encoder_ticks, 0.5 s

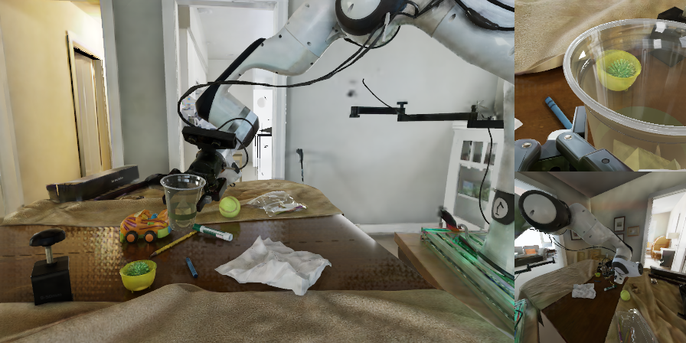R joints -19 50 -3 -86 63 98 35, 665 -21 108, 11 89 -44, 99 -5 14, 77. Camera 405 545 282, 16 -97 -17, -99 -16 0
1829,2615,2017,1069,2764,3168,2441,77

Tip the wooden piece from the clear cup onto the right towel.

1792,2544,1999,974,2831,3269,2328,77
